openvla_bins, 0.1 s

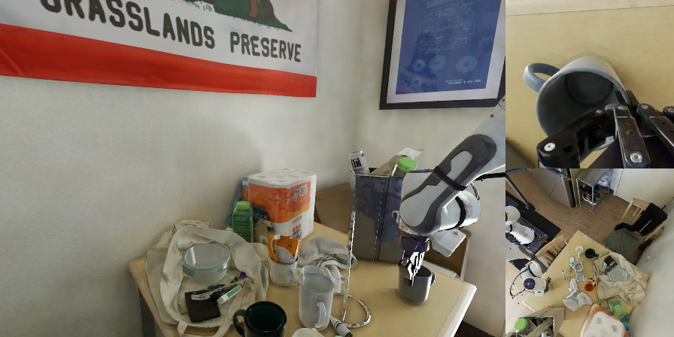R 480 342 749, 4 98 21, -79 16 -59, 6. Camera 562, 1 -98 -21

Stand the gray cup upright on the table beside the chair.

128 128 128 128 128 128 0
